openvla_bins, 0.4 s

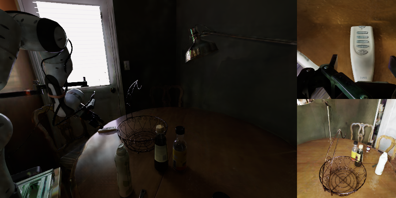R -338 194 893, 67 61 42, 30 30 -91, 84. Camera 466, -5 -96 -27

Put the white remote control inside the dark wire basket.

141 145 135 126 124 139 239
